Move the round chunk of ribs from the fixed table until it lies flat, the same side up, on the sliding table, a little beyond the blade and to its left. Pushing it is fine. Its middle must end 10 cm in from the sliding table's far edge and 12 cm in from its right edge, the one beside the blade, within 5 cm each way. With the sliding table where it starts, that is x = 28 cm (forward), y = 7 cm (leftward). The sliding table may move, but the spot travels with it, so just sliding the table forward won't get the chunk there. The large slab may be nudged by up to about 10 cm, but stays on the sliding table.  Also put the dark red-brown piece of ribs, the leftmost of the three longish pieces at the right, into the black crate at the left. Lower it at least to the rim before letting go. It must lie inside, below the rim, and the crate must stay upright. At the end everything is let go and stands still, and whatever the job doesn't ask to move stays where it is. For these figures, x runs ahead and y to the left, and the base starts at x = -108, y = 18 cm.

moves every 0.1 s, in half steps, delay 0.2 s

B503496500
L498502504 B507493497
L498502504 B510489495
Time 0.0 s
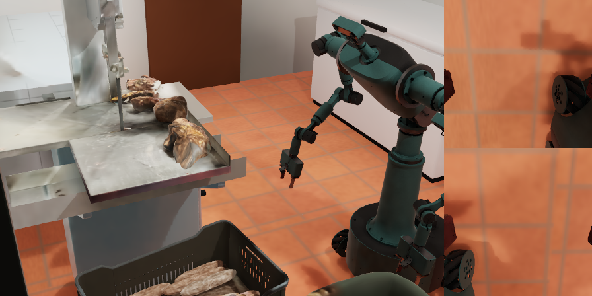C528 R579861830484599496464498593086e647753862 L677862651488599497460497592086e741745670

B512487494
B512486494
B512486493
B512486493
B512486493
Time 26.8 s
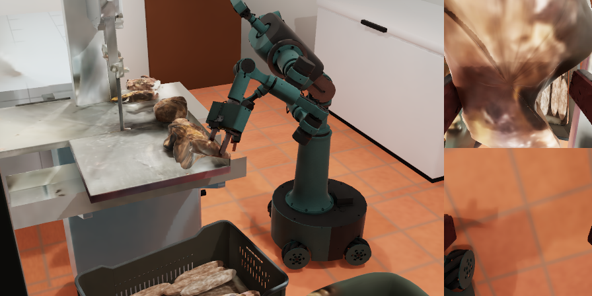C528 R514861931484599501494498600086e589753940 L488701610464579450440521577063e572688651

L531634416518494502490e519544508
L532646430516496501490e515548509
L531656444514498501490e509550511
L529660460514498501490e503552512
L526662476514498499490e497552514
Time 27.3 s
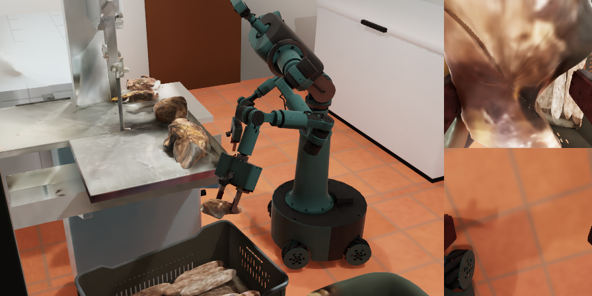C528 R514861931484599501494498600086e589753940 L497738588466586462437510577063e578699654

L519658490512500499490e491550513
L512652505510504499490e489548515
L507646517508506499490e485548515
L502634524506506501490e483546517
L497620530506506499490e481540516
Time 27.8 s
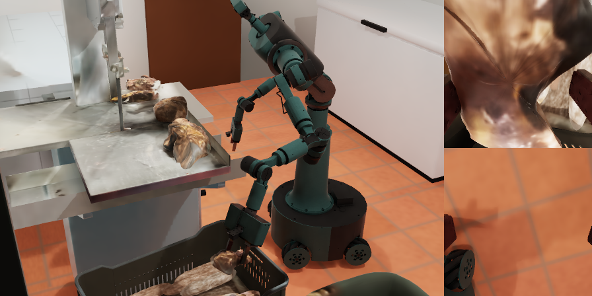C528 R514861930484599501494498600086e589753940 L503781584467590472438502579063e577712657

L495608534504506498490e479534514
L491590533502508500490e483530513
L493574532502508498490e481526512
L492556527502506498490e483520511
L492540521e487514507
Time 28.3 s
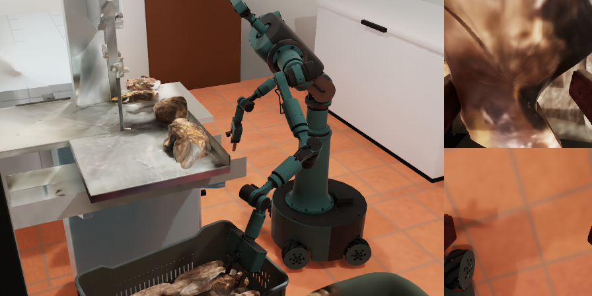C528 R514861930484599501494498600086e589753940 L503811592466591478444500583063e573722661

L495522512e494508503
L498508504e496502502
hold
hold
hold
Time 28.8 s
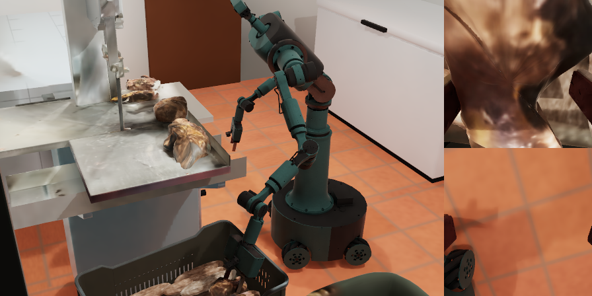C528 R514861930484599501494498600086e589753940 L501818596466592479446500584063e570725663

hold
L500514500
L500526500
L500528502
L498526500
L498522500
L498510502500500500525
L500504502500500500525
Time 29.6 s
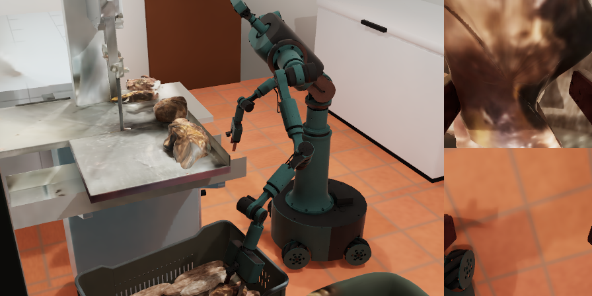C528 R514861930484599501494498600086e589753940 L502824596467592479446500584063e567727664

L500502500500500500517
hold
hold
hold
L502474500
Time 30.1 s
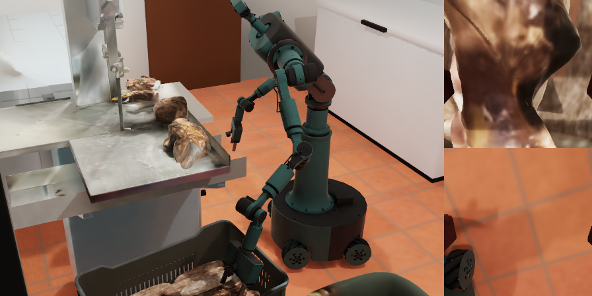C528 R514861930484599501494498600086e589753940 L501824595466591478446500584087e567727664

L500448500500502502500
L506424499498502502500
L506404500498500502500
L512396501496502502500
L517396507498500504500
L529400514498500502500
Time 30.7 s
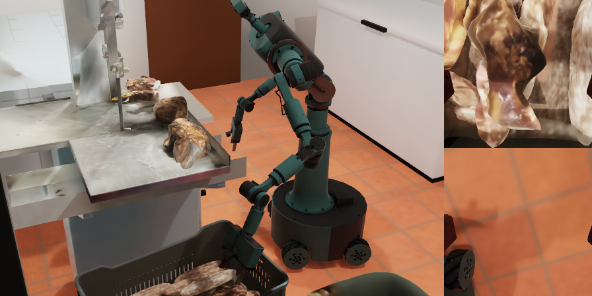C528 R514861931484599501494498600086e589753940 L500804596463590478446499584087e578721662

L536402521496502502500
L546406528498502504500
L548406530498500504500
L552412532498500502500
L551412534498502504500
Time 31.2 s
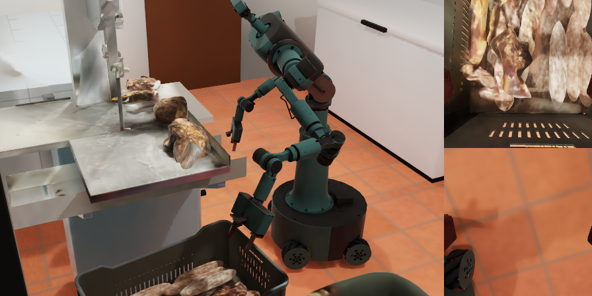C528 R514861931484599501494498600086e589753941 L507775601459588475448499585087e594718665

L543412544498500504500
L538412549496500504500
L529414557496500506500
L523416562498500506500
L514420567498500506500
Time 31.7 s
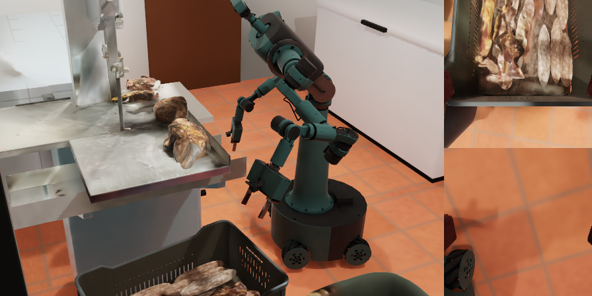C528 R514861931484599501494498600086e589753940 L519750613455585473448500586087e605719671

L508422573496498506500
L499426578496498506500
L491430582496500506500
L489432585496500506500
L487434585495498508500
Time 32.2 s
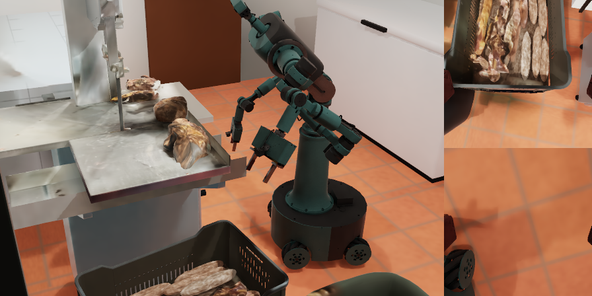C528 R514861931484599501494498600086e589753940 L522729633451582470446499584086e607719673

L485434585495498508500
L485432585494500505500
L485432583494500505500
L485434583496500506500
L486446569496502506500
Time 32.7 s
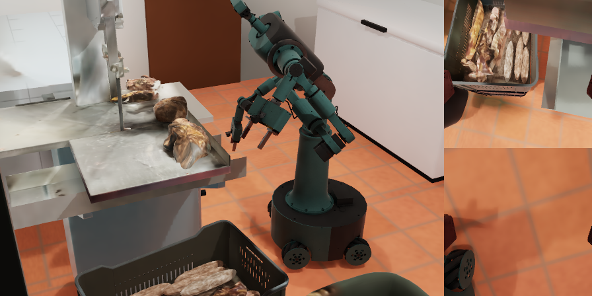C528 R514861931484599501494498600086e589753940 L518710656447577465444499583086e597712664

L487456555494502503500
L494476530
L498494506
hold
hold
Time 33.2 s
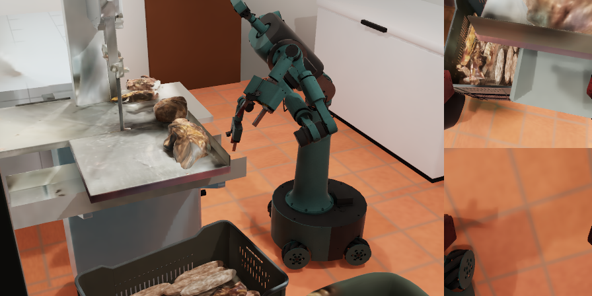C528 R514861931484599501494498600086e589753941 L515698671444574463445500584086e580698654

hold
L496498500e498498500
L488492503502498500500e488486495
L477486506504498500500e477472492
L467478509506500498500e465460489
L457472515506498498500e451446488
L446468524506496496500e437434491
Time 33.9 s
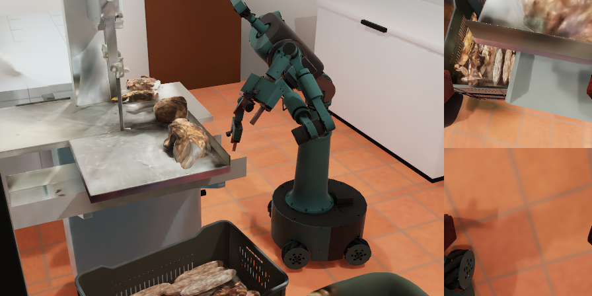C528 R514861931484599501494498600086e589753941 L512696671444575464444498583086e576694653

L435464533508496497500e424426496
L428468542508496495500e413426503
L421476554509494491500e403424514
L416480565509492491500e393424527
L413486577509492493500e388430541
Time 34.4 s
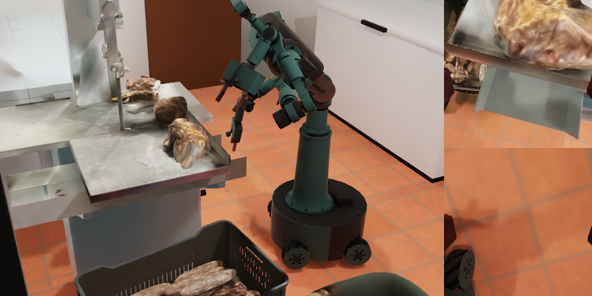C528 R514861931484599501494498600086e589753941 L498688678447578467440493580086e560678651

L412496589507490493500e385438555
L415506601507488491500e382444568
L423514610505488490500e385454581
L430524617503488492500e390466591
L438534621503488492500e397478598
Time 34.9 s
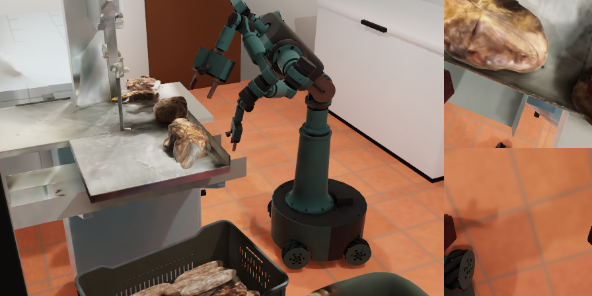C528 R514861931484599501494498600086e589753940 L475685700457585469431491572086e530659663

L448540620503488492500e409488603
L458544619500488494500e421496604
L468548614500488496500e433502605
L479548607500490498500e446508598
L488544595498492498500e456512591
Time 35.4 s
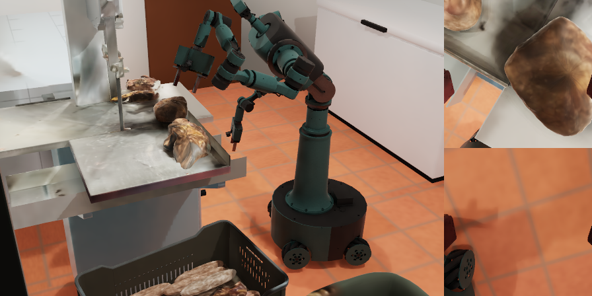C528 R514861931484599501494498600086e589753941 L458694735467588466421493560086e503653692

L493540582498494498500e465512579
L499534566500494500500e477512562
L500524546e484510545
L500514526498498500500e492506527
L499506510e497502512
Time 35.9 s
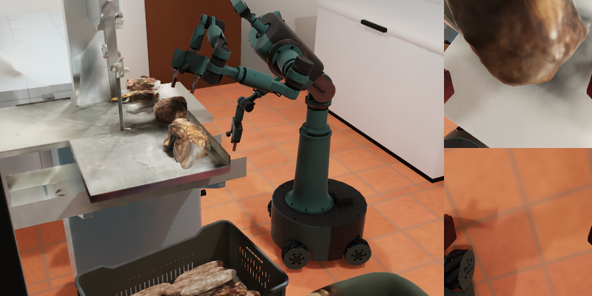C528 R514861931484599501494498600086e589753941 L455704756470588464416494554086e493655712

hold
hold
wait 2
L498514502500498498500
L496526502500496496500
L496526504
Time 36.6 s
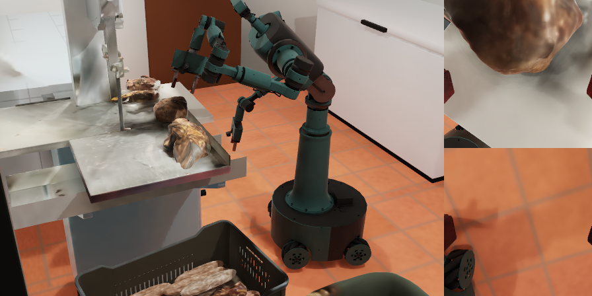C528 R514861931484599501494498600086e589753941 L455706759471588463416495554086e491656717

L496524504502496496500
L496522502
L496520502500498498500
L498516504
L498514504500498498500
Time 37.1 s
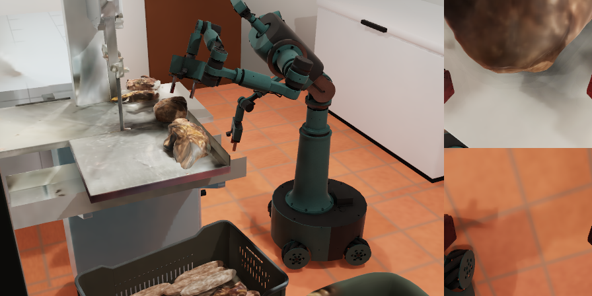C528 R514861931484599501494498600086e589753941 L454712760474589463414496551086e490659717

L498514502500496496500
L498514502
L498514502
L498512502
L498510502500498498500
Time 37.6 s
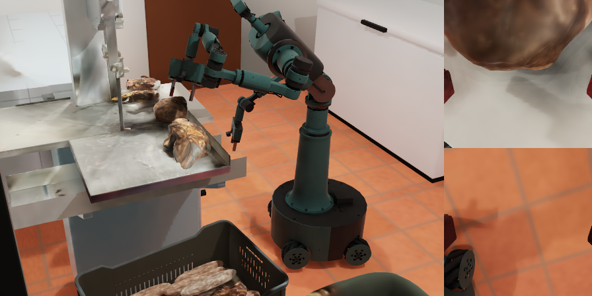C528 R514861931484599501494498600086e589753941 L453715761477590462413498549086e490661719

L498510502
L498510500
L500508500
L500508502500498498500
L498508502
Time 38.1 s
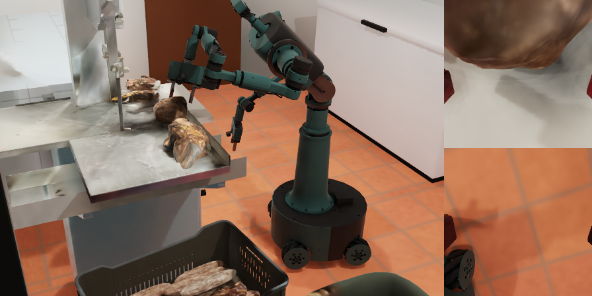C528 R514861931484599501494498600086e589753941 L453717761478590462412499548086e489662719

L498506500
L500506500
L500506502
L498506502
L498506500500498498500
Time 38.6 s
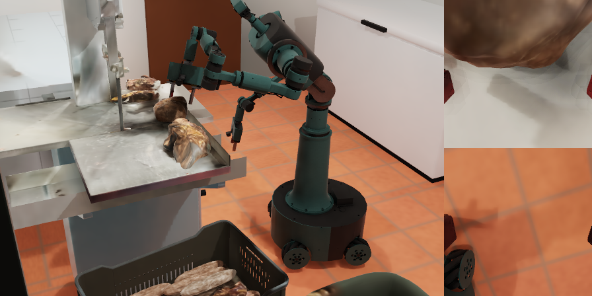C528 R514861931484599501494498600086e589753941 L453719761479590462412499547086e489663719

L500506500
L500506502
L500506502
L498506500
L498506500
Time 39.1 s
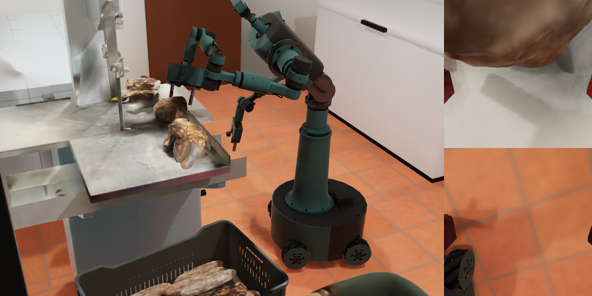C528 R514861931484599501494498600086e589753941 L452720761480590462412500547086e489664720

L500504500
hold
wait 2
L495504490500498498500
L488504479
L486504477
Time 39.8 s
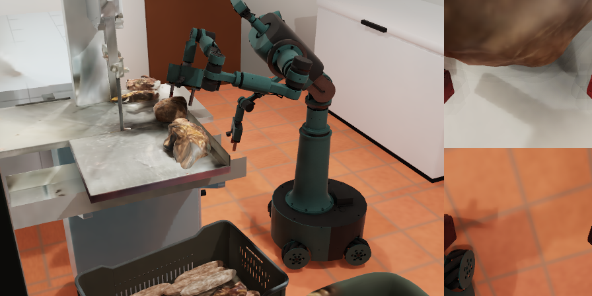C528 R514861931484599501494498600086e589753941 L452721761480590462412500547086e489664720

L488504477
L490502479
L488502479500494500500
L484502479500490500500
L482502478500490500500
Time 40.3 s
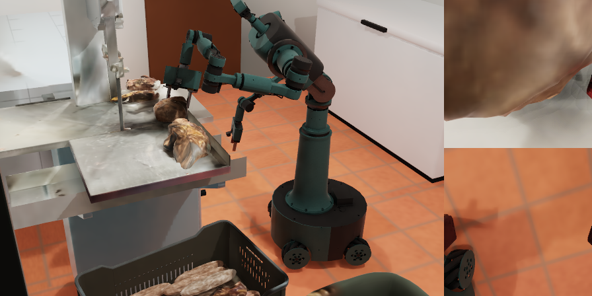C528 R514861931484599501494498600086e589753941 L449721756481591462411500546086e489665717

L482502478500490500500
L482500476500490500500
L482500476500490500500
L487502483500492500500
L489502483500494500500
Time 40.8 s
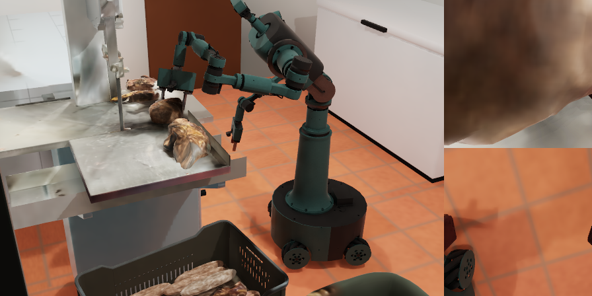C528 R514861931484599501494498600086e589753941 L445722751484591461407500537086e489665715

L488502477500492500500
L488502475500492500500
L488502473498492500500
L488500473498492498500
L488500475500492498500
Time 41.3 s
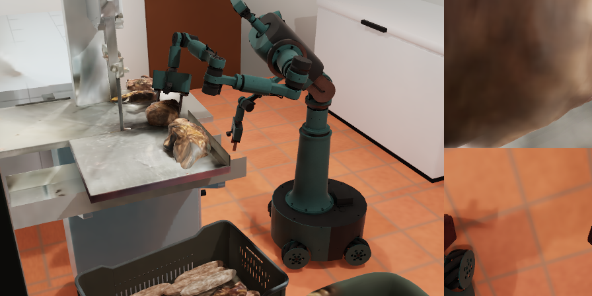C528 R514861931484599501495498600086e589753941 L441722746487591460405500530087e489666714

L488502475500492500500
L491502481
L496502480
L496502474
L494500469
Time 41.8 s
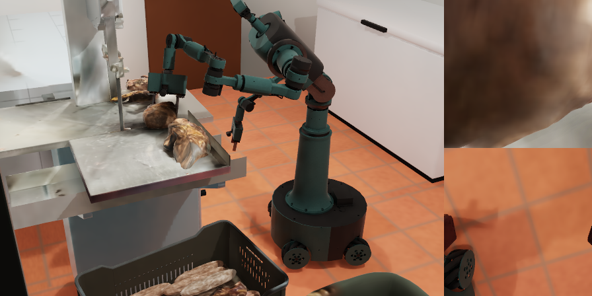C528 R514861931484599501495498600086e589753941 L438722740490591459403501525087e489666713

L494500469
L494502471
L494502471
L496502472
L496502474500498500500
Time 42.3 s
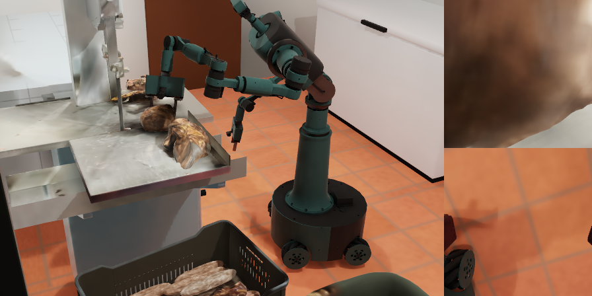C528 R515861931484599501495498600086e589753941 L436722733490591459403500525087e491666708

L496500472500500500500
L496500470500504500500
L496500470500506500500
L498500470500508500500
L498500470500508500500
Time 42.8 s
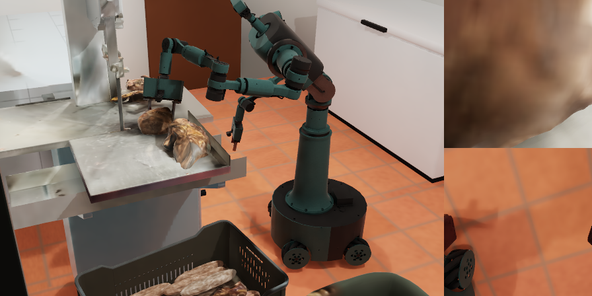C528 R515861931484599501495498600086e589753941 L435722726490591459403500526087e492667704

L496500470500506500500
L496500472500506500500
L498500472500510500500
L500498472500516500500
L498498470500518500500
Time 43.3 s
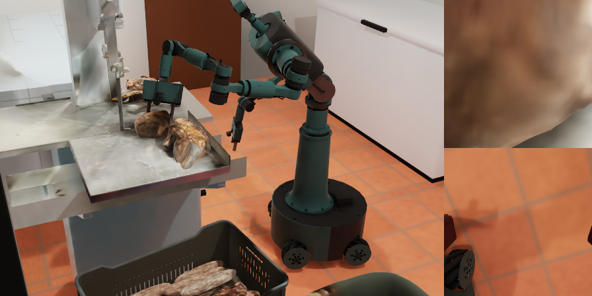C528 R515861931484599501495498600086e589753941 L434722718486591460406501534087e495668696

L498500472500516500500
L498500472500516500500
L496498472500518500500
L494498469500520502500
L496500474500516502500
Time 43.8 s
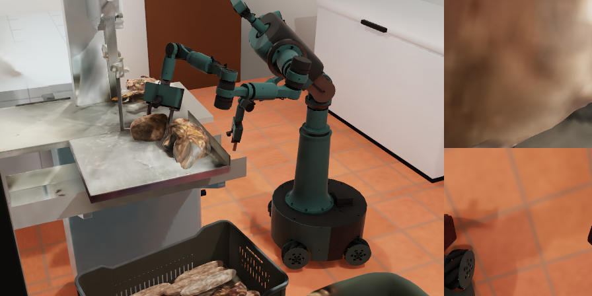C528 R515861931484599501495498600086e589753941 L434722711480591463413501549087e500669688

L494500473500514500500
L492498473500516500500
L492498471500516500500
L490498471500516500500
L493500481500510500500
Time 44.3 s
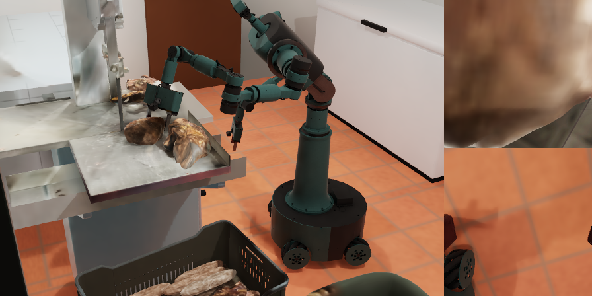C528 R514861931484599501495498600086e589753941 L432721704474591467422501563087e505670681

L493500483500510500500
L488498479500514500500
L486498475500514500500
L486498475500514502500
L488500477500512502500
